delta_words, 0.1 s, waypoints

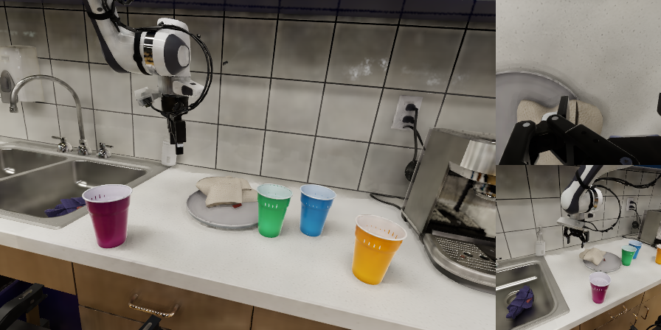R -205 193 733, 0 99 11, -45 -10 89, 87. Camera 476, 3 29 96, 100 -9 0

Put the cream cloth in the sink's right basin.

R right 29 up 9 near 4 ccw 1 tipleft 2 close 1
